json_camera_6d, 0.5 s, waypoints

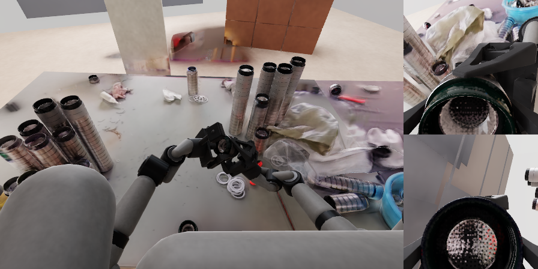R 75 37 623, -72 -66 -19, -61 49 62, 67. L 81 40 631, 89 0 46, 23 86 -45, 67. Base. Camera 771, 0 -69 -72
{"right": {"position": [0.075, 0.037, 0.623], "rotation": [0.320, -0.567, 0.759, -0.611, 0.488, 0.623], "gripper": 0.067}, "left": {"position": [0.081, 0.040, 0.631], "rotation": [0.400, -0.504, -0.766, 0.229, 0.864, -0.449], "gripper": 0.067}, "base": [0.000, 0.000, 0.000]}

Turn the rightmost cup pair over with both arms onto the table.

{"right": {"position": [0.073, 0.034, 0.619], "rotation": [0.268, -0.444, 0.855, -0.774, 0.429, 0.466], "gripper": 0.088}, "left": {"position": [0.078, 0.038, 0.631], "rotation": [0.585, -0.496, -0.642, 0.172, 0.849, -0.499], "gripper": 0.050}, "base": [0.000, 0.000, 0.000]}
